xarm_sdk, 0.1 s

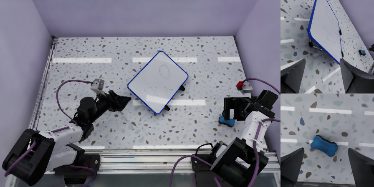R 206 -403 89, 61 5 -79, 7 -100 -1, 88. L 263 101 134, 75 -65 -14, -43 -64 64, 67. Camera -185 28 969, 49 0 -87, 0 -100 0
right.set_servo_cartesian([206.4, -403.3, 88.9, -179.6, -37.9, 3.7])
right.set_gripper_position(850)
left.set_servo_cartesian([262.8, 101.0, 133.7, 102.5, -49.2, 39.7])
left.set_gripper_position(648)

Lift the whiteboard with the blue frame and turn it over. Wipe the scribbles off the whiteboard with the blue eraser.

right.set_servo_cartesian([210.0, -401.4, 96.4, -179.0, -38.9, 4.4])
left.set_servo_cartesian([266.2, 96.8, 149.8, 98.2, -50.1, 42.5])
left.set_gripper_position(637)
